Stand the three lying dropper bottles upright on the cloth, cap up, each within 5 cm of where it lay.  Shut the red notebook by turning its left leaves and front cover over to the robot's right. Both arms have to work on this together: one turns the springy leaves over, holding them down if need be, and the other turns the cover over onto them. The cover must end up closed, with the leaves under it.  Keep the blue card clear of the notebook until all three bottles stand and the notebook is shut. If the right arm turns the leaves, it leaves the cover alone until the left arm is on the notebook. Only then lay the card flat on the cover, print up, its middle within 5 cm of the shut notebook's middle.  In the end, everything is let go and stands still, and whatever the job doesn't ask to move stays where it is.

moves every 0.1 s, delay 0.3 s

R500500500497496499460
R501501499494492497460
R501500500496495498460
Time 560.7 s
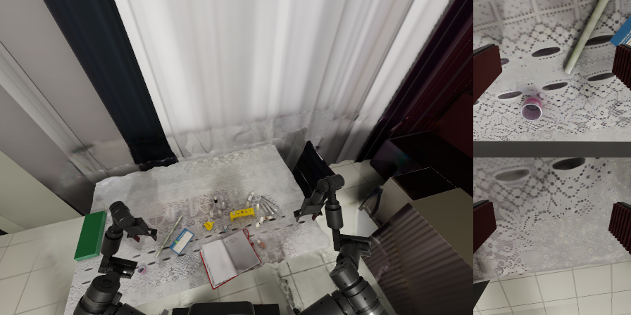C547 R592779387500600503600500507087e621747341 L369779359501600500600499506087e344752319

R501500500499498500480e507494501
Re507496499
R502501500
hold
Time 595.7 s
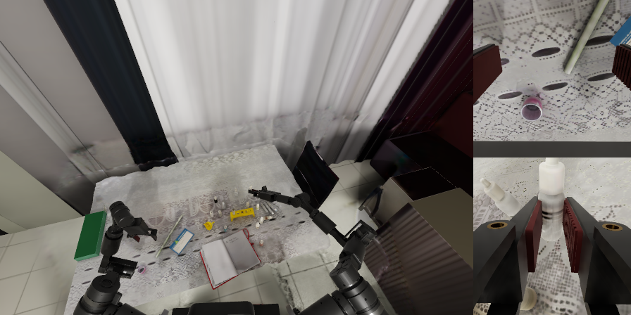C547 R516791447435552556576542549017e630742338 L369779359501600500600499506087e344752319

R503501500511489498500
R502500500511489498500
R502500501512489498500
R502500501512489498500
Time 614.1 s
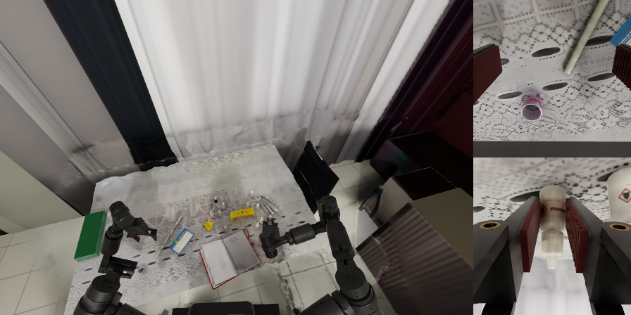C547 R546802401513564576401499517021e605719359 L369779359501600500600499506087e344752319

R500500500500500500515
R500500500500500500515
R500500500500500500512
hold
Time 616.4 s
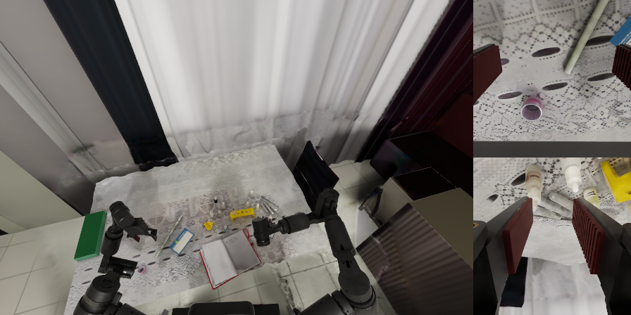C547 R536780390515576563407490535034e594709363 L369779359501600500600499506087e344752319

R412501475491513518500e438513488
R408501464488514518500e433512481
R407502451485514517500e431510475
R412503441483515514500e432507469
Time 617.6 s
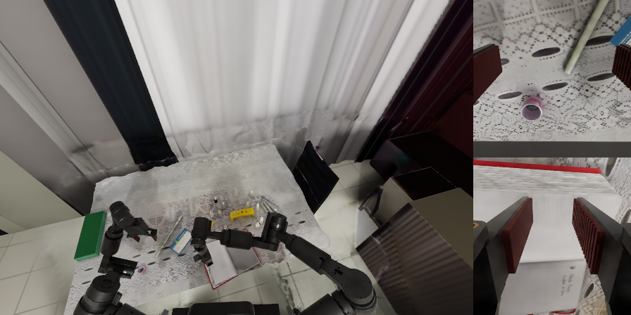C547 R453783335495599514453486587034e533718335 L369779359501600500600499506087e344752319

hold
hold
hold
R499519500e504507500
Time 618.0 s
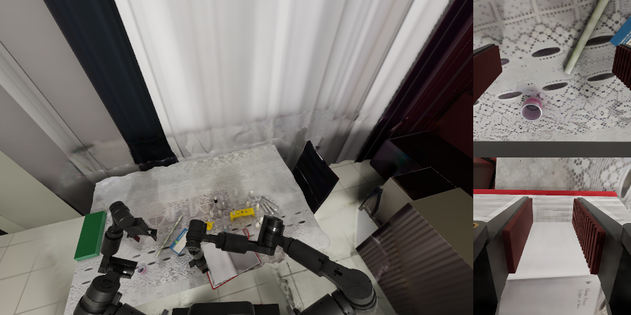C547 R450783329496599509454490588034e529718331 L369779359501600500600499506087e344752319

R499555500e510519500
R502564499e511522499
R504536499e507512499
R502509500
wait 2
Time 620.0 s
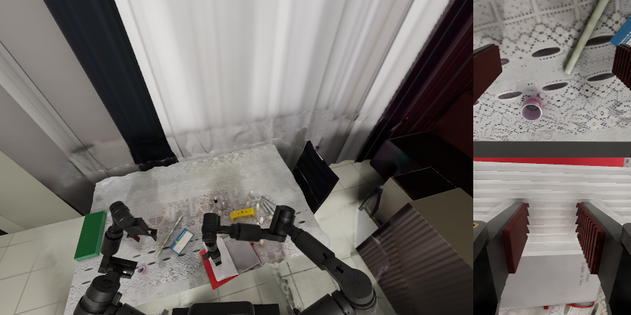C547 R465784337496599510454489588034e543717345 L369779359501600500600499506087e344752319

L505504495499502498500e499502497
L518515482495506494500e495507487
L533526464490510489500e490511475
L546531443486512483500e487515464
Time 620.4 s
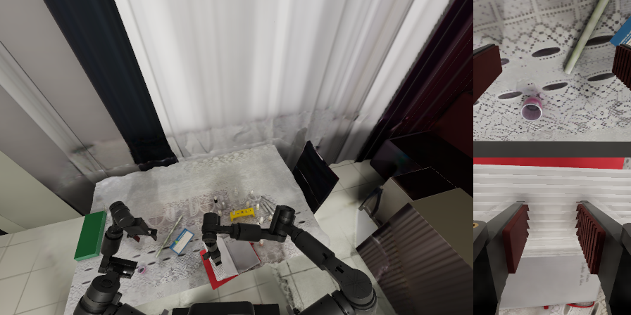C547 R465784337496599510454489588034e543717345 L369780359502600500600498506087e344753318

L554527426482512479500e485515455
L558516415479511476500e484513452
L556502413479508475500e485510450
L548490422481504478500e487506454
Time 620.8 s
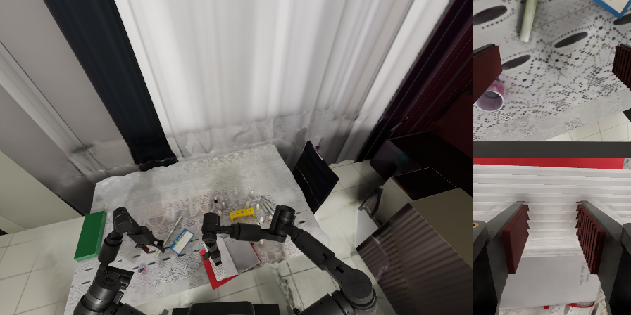C547 R465784337496599510454489588034e543717345 L385789342521596483597478493087e340757307

L536484439484502482500e490503463
L521487463490501489500e494501477
L507495486496500496500e497500490
L501499497
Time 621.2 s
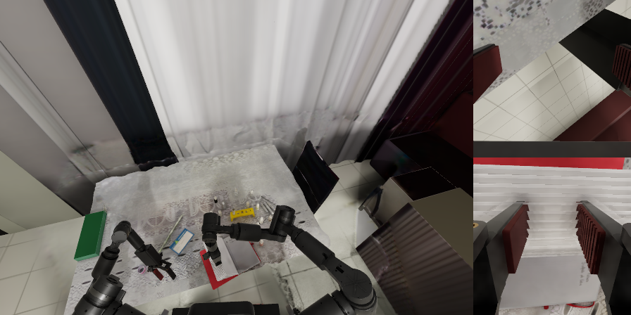C547 R465784337496599510454489588034e543717345 L409789310548576457583444494087e336760289

hold
hold
hold
L503501498500500499500e500501496
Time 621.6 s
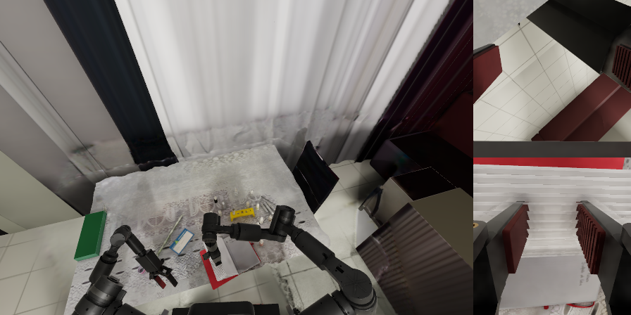C547 R465784337496599510454489588034e543717345 L413787304553570452578438497087e335761284

L511502493499500495500e501502489
L522502487498500490500e503505479
L533502481496499486500e505506470
L541501478496497482500e506506461
L547500477496494479500e509505451
L550499479497491478500e511502445
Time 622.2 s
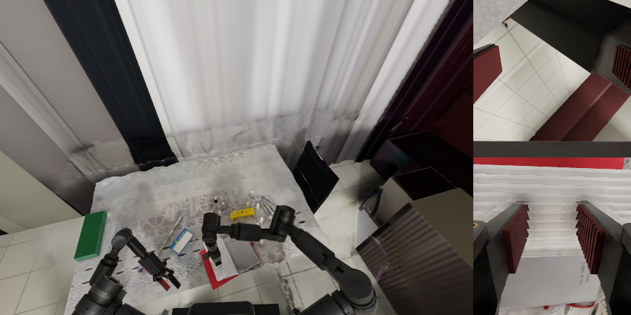C547 R465784337496599510454489588034e543717345 L420787301561563452571430497087e336762278

L551499485498488479500e513498442
L548500490499485480500e516494438
L544501497501481482500e518489436
L538504503501478485500e520483436
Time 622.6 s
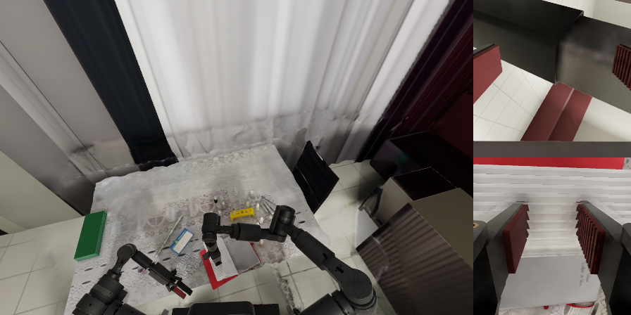C547 R465784337496599510454489588034e543717345 L440787294581540458546411502087e340763259

L530508507502478489500e522480441
L523513511502477493500e524477444
L515517513502477497500e524474449
L507520512502479500500e523474457
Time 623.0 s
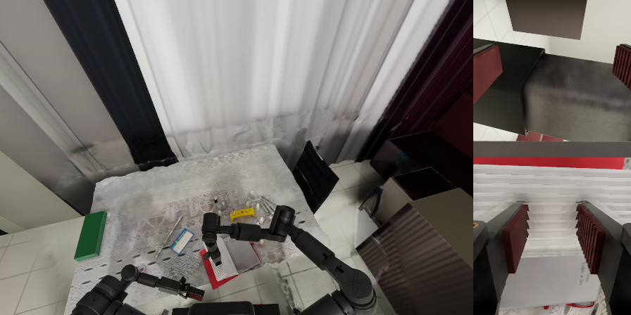C547 R465784337496599510454489588034e543717345 L457788295597519484521402505087e349758234

L502520510502482502500e521476464
L499518508501485503500e518479472
L498515506500489503500e514483480
L498509502500494502500e508490489
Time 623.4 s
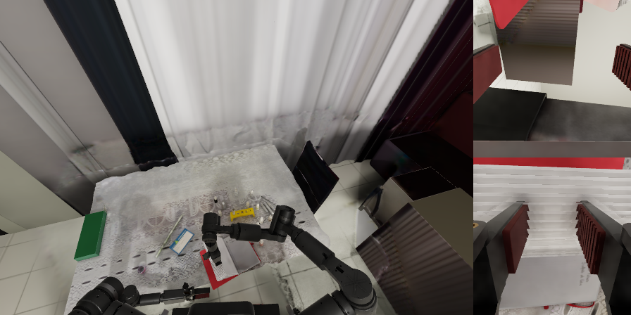C547 R465784337496599510454489588034e543717345 L462795301597516516515401504087e358749216

L499504500e503495495
hold
hold
hold
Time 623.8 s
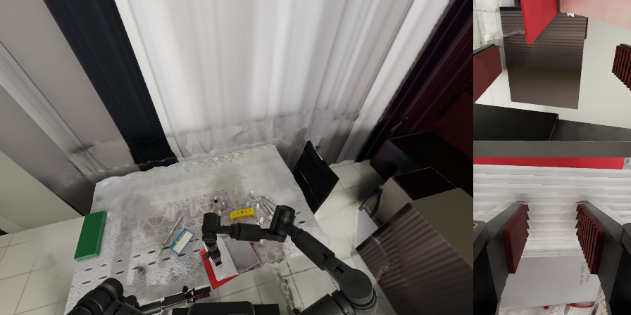C547 R465784337496599510454489588034e543717345 L462800303594519529518402506087e364743209

hold
R502501501 L505500503
R505502503 L510500507
R506502504 L512499508e484505511
R506502505 L513499508e477505514
R505502505499500500500 L513500505
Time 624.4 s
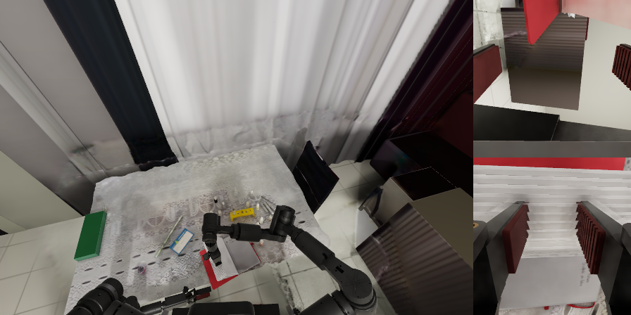C547 R465784337495599509454489588034e543717345 L463801304594519529518402506087e363744209

R506502505 L512500507
R506502504e506495506 L512500508e483507516
R503502503e504493505 L508500506e476504517
R512492509495500505500 L502486501501503500500
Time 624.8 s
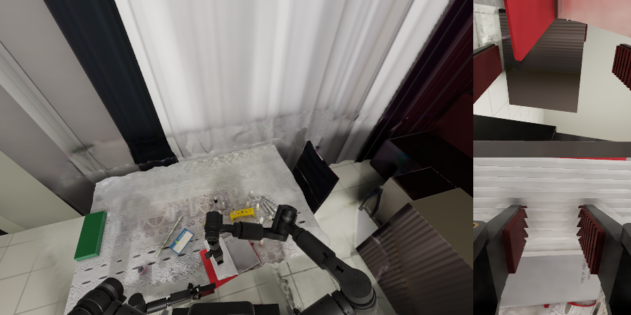C547 R467785339496600509455490589034e546718347 L468800308594519529518402506087e359746213

R522482515490500510500 L500470500501506499500
R528480521488500513500 L503465506501512499500e465511541
R528480521488500515500 L507466512501516500500e463522564
R527481520489501515500 L513469516503518500500
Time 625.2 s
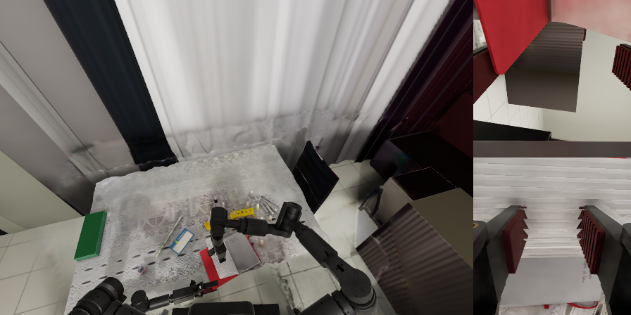C547 R471783341491600503454493589034e554718351 L470796310594518527517402506087e351749221

R527481520490501515500 L517473518503519500500
R521492516493501511500 L514481516503514501500
R515503511496502506500 L511488512503509501500
R511507507498501505500 L509492509501506501500
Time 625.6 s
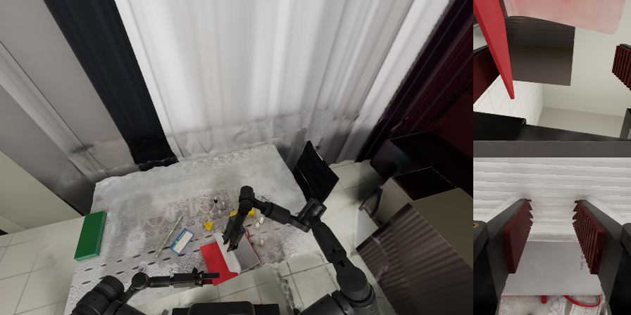C547 R481774349470594485453499588034e578724358 L475783315598517505517401503087e340757243

R510507506498500505500 L509492508501506500500
R511507507497501504500 L509492508501507500500
R511506507497501504500 L509492508500506501500
R508504504499500503500 L506494506501504501500
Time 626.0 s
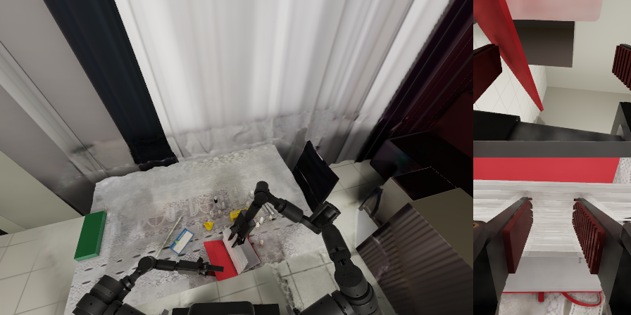C547 R486775353460589480454500589034e592728357 L479778319598518493518402499087e339763263

R505503503499501502500 L507495505501504501500
R503502503 L509494506501504502500
R503502503 L511493507501504502500
R502502503499500502500 L511493507501505502500
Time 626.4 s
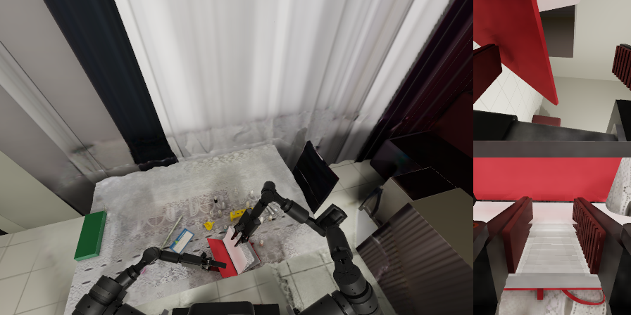C547 R490777355456587477454500589034e599731356 L482775322597519485519402497087e341765276

R503502503 L511493507502505502500
R504502503 L511493508502505502500
R502501502 L506496505501503501500
R500501502500500501500 L507497504501501502500
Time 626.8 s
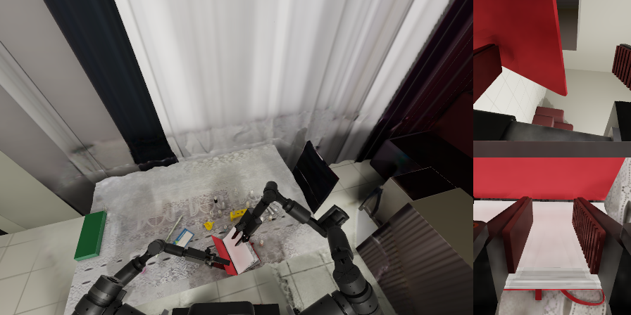C547 R491777356454585476454500589034e601732355 L486772325595522479522402496087e344765286

R500501502 L510497505501500503500
R501501502 L512496507502500503500
R501501502499500501500 L512496507501500504500
R501501502 L512496507502500504500
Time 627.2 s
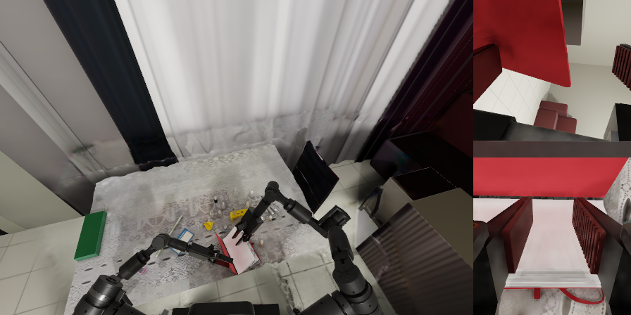C547 R491778357453585476454500589034e603733355 L490771327594525476525403494087e348765295

R501501502 L512496507502501503500
L508497505
R500500501 L509499505502500503500
R500500502 L511501505502500504500
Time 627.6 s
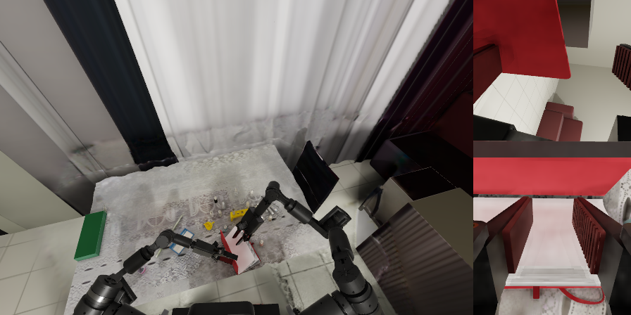C547 R492778358452584475454500589034e603733354 L495769330592531476530405493087e351763302

R500500502 L513500505502500504500
R500501501 L513500505501500504500
R500501502 L513501506502500504500
R500501502 L514500506502500504500
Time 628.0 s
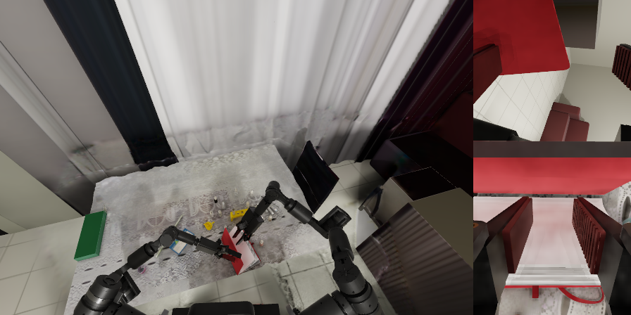C547 R492778358452584475454500589034e603733354 L498770332590536476535407491087e354762309

L510500504502501503500
R504504503 L502500502502501503500
R508507506 L496500502502501504500e504497506
R510509506 L494501503502501504500e504496507
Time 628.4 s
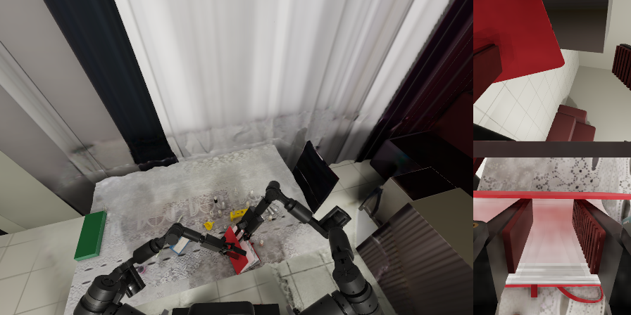C547 R492779359452584475454501589034e604733354 L504770335588541477540409490087e359760315

R510509506 L494500502502501504500
R510510506 L494499503503501505500
R510509506 L494500503503501505500
R510509506 L495500503502502504500
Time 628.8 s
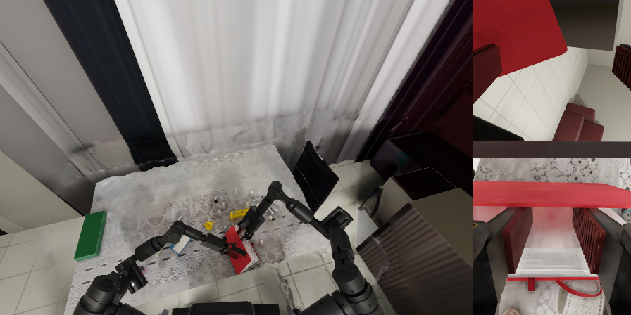C547 R495781361452584475454500589034e606734353 L503770335585547477545412487087e361758319

R509509506 L495500503502501504500
R509509506 L492500504502501504500
R509509506 L488501505503501504500
R509510506 L488501505502501504500
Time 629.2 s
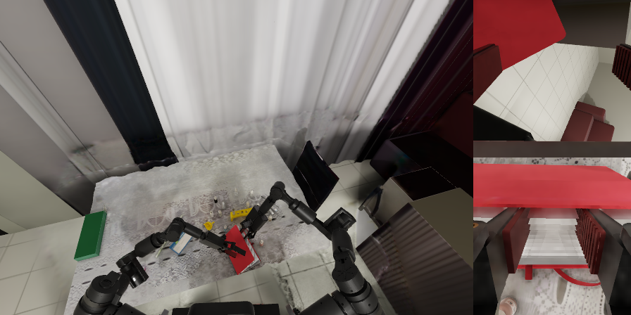C547 R498785364452584475454500589034e609735352 L500770336582553477550415484087e361755323

R509510506 L488501505502501505500
R510509506 L488501506502501505500
R510509506 L488501506503501504500
R509510507 L488502505503501504500e500496504
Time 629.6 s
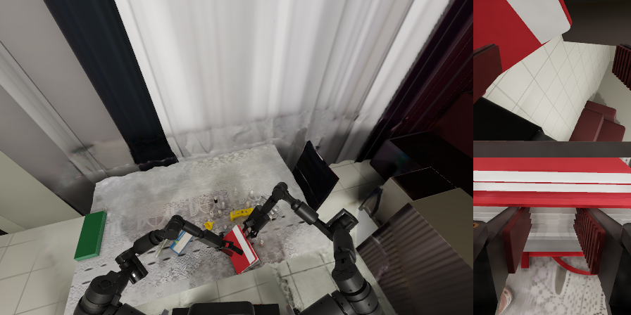C547 R502789366452584475454500589034e612736351 L496771337578559477555419481087e360752326

R508509506 L488501505502501504500
R510506505 L488500505502501504500
R513503506 L487500506502501505500
R514502507 L486500506502502505500
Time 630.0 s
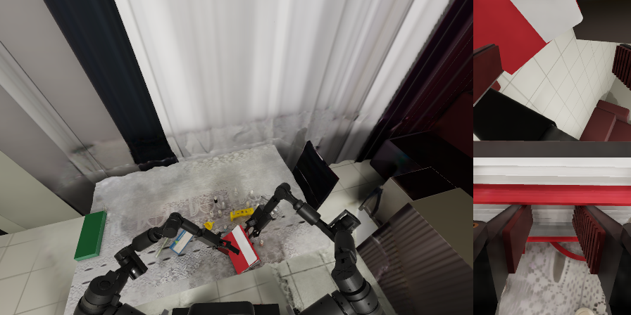C547 R506793369452584475454500589034e614736350 L491772339573565478560424477087e360750329

R513503506 L487499506503502505500
R513503506 L487500506503501505500
R513502506 L487500506503501505500
R512502506 L488500506502501505500
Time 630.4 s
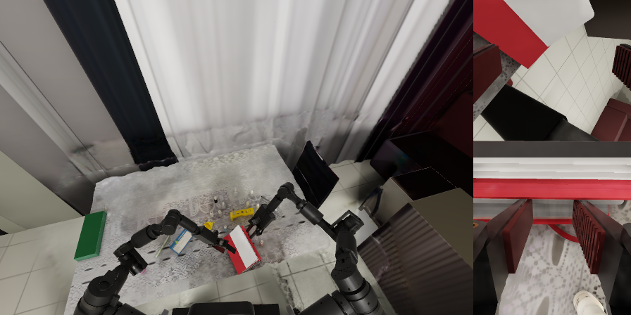C547 R510794372452584475454500589034e617736349 L485772341568570478565429474087e359746332

R515480507 L476487510505502510500
R519458508 L464475514508504515500
R521448511 L460470518509505517500
R522448512 L460469519509505517500
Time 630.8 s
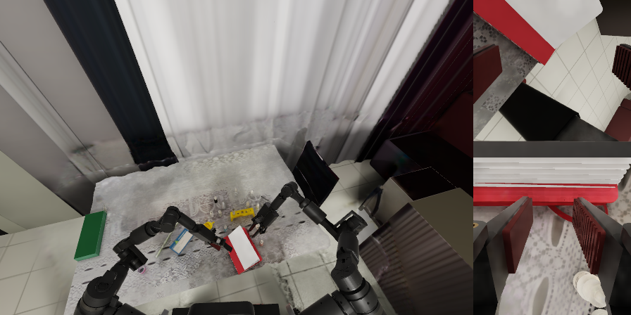C547 R515794374452584475454500589034e620734349 L479771343561577479571436470087e359741337

R513470507 L477481512506503509500e511477514
R503491503 L496492504e505496503
hold
hold
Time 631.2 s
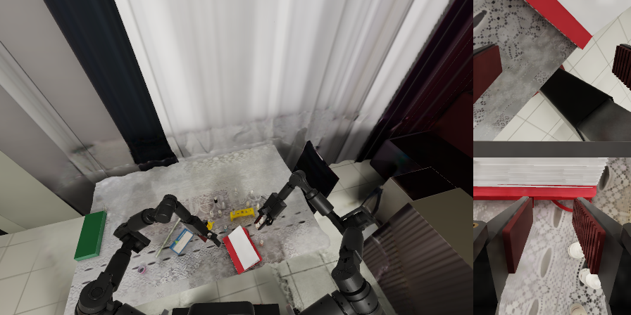C547 R523775378452584475454500589034e624726353 L463760349541590485581457459087e363725348

hold
L491511509501500502500e495504497
L468540528505500507500e483515488
L436571544510500514500e468527477
L406589546511502520500e459531467
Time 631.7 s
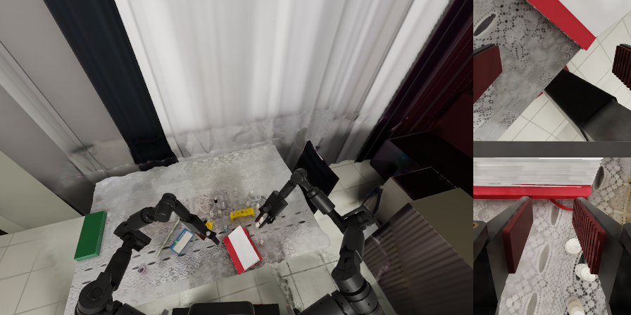C547 R524773379452584476454499589034e624724353 L462760350539591486581459459087e362725348

L390588535509504523500e456529463
L396572519505504522500e462522465
L429544507502503515500e476512476
L470518500500500506500e489505489
